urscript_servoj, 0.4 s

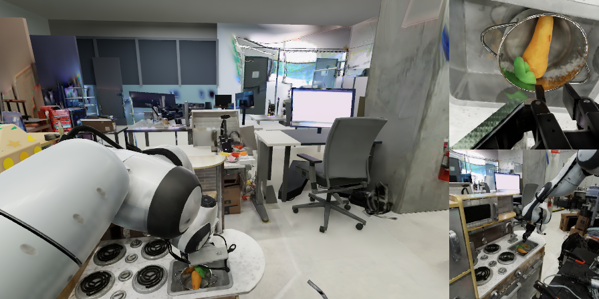R joints -27 64 11 -86 13 162 -50, 709 -192 70, 29 14 -95, -28 96 5, 23. Camera -30 -242 744, 96 -8 -28, -9 -100 0
servoj([-0.4636, 1.1125, 0.1958, -1.4930, 0.2207, 2.8288, -0.8756])
rq_move(186)

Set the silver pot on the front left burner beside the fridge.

servoj([-0.6088, 1.2157, 0.3018, -1.3451, 0.1434, 2.7498, -1.1695])
rq_move(187)
